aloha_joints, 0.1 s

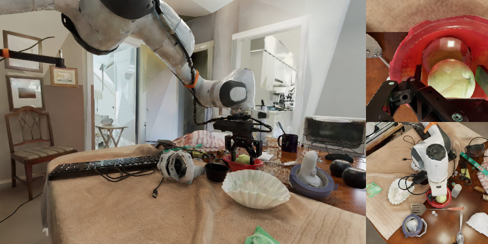R joints 8 62 -19 -63 21 131 -13, 801 -45 32, 13 0 -99, 0 100 0, 73. Camera 168 -378 244, 68 73 -9, 73 -68 2
[0.140, 1.087, -0.326, -1.102, 0.369, 2.285, -0.228, 0.83]

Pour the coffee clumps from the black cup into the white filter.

[0.172, 0.964, -0.340, -1.187, 0.324, 2.220, -0.245, 0.38]
